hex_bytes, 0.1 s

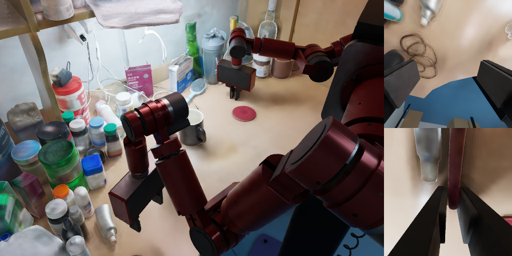R 180 782 1085, 5 100 6, 84 -1 -55, 12. L -109 657 436, 0 100 1, 52 0 86, 77. Camera 798, 0 66 75, 100 0 0

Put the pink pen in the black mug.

7FD7FA7FF800800800F0A80080080080080080001C
